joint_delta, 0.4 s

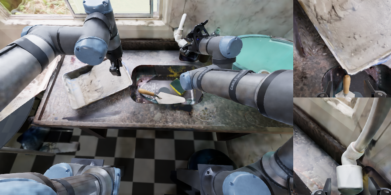R joints -70 -112 -117 11 96 -27, 681 -175 171, 70 36 -62, 63 -72 29, 61. L joints -92 -89 -108 -71 90 -91, 472 161 205, 3 1 -100, 100 -2 3, 52. Camera 68 -2 743, 43 4 -90, 4 -100 -3

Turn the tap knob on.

R502490506503498501501 L500500500500500500501
